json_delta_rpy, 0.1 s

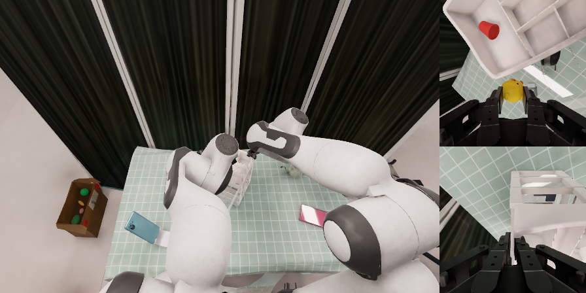R 561 -81 248, 22 37 -90, -88 48 -1, 5. L 465 121 270, 33 25 -91, -79 -46 -41, 27. Camera -45 71 1073, 62 -2 -79, -3 -100 0

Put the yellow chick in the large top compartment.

{"right": {"grip": 0.00}, "left": {"position": {"x": 7.0, "y": -1.4, "z": 1.4}, "rotation": {"roll": 1.2, "pitch": 0.6, "yaw": -3.5}, "grip": 0.00}}
